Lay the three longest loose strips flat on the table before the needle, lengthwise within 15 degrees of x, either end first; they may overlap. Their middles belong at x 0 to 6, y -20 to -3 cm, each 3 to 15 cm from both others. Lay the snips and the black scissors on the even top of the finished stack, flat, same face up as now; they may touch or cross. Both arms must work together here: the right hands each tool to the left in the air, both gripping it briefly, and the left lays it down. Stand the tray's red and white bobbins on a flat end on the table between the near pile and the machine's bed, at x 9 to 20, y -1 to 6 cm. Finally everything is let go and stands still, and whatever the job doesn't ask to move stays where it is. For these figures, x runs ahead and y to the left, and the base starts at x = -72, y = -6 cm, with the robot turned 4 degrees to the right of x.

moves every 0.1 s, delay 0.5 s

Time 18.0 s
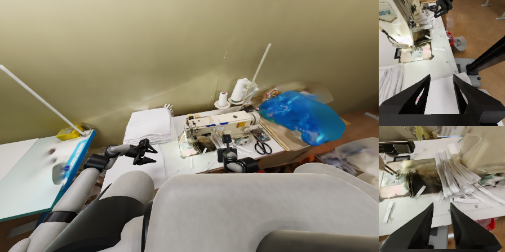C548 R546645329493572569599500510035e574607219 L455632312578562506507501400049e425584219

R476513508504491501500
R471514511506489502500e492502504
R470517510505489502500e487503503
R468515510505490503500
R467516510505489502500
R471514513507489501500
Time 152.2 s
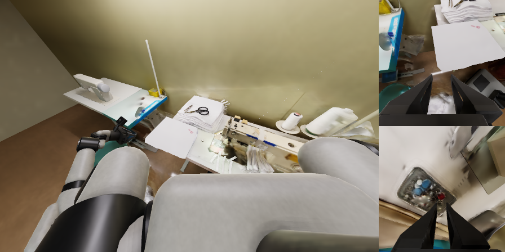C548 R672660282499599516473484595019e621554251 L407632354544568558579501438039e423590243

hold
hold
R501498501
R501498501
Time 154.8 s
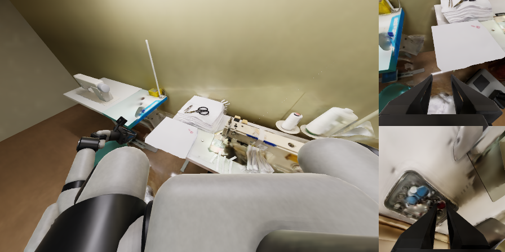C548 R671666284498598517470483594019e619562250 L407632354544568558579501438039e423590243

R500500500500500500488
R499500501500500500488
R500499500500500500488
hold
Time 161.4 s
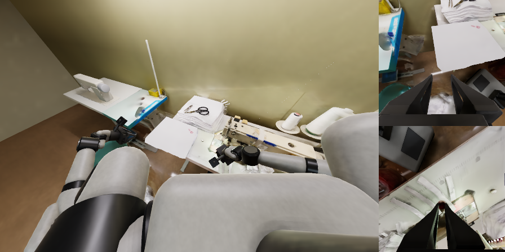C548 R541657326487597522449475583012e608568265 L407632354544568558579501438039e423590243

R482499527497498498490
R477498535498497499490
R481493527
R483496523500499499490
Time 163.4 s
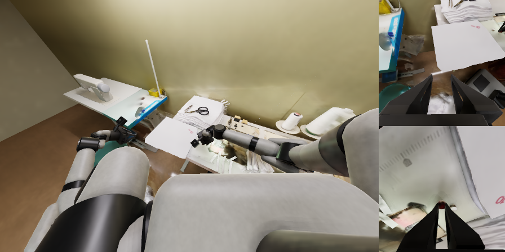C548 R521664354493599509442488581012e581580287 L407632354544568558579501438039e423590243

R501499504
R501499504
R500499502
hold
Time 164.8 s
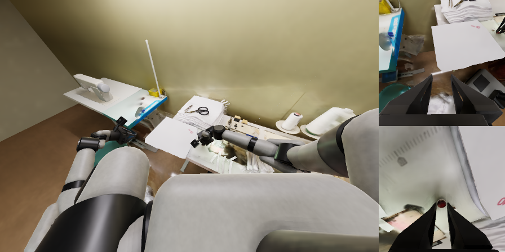C548 R520666355493599510442487581022e580581287 L407632354544568558579501438039e423590243

R500471495
R497464488
R495464479
R495475479
R498484486
R501494492
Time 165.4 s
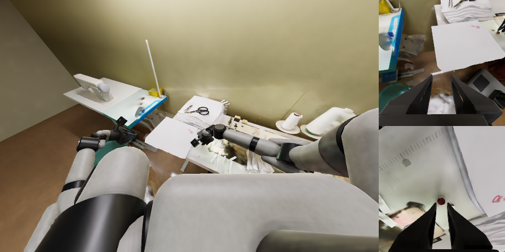C548 R520661355492599511442487580022e582580286 L407632354544568558579501438039e423590243

R501498494
R501500496
R501500496
R500500496
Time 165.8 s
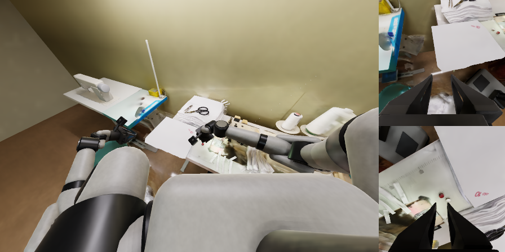C548 R517648349492599512442486580022e588576285 L407632354544568558579501438039e423590243

R500500496
R500500497
hold
hold
hold
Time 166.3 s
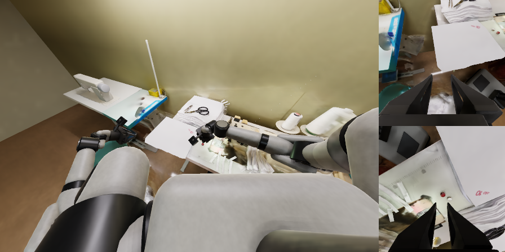C548 R517647348493599511442486580022e589575285 L407632354544568558579501438039e423590243

hold
hold
hold
hold
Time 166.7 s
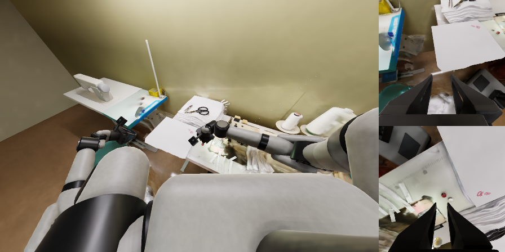C548 R517647347493599510442487581022e589575285 L407632354544568558579501438039e423590243

hold
hold
hold
hold
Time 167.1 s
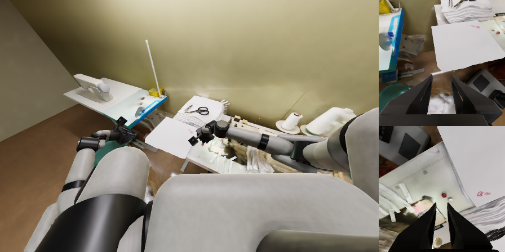C548 R517647347493599510442487581022e589575285 L407632354544568558579501438039e423590243

hold
hold
hold
hold
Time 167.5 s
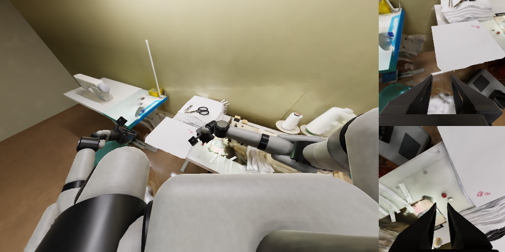C548 R517647347493599510442487581022e589575285 L407632354544568558579501438039e423590243

done
